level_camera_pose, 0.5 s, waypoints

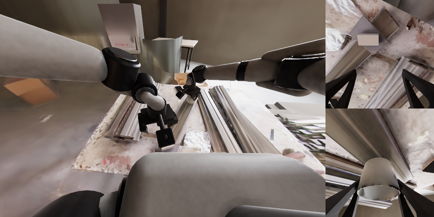R 210 409 516, 30 95 14, -45 1 89, 61. L -17 310 195, 0 100 0, -96 0 -27, 81. Base. Camera 510, 0 72 70, 100 0 0
R553602379530595514455501589061 L496578299500600500404500473081 B500500500

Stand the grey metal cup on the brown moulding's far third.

R553602380530594515455501589090 L496578299500600500404500473082
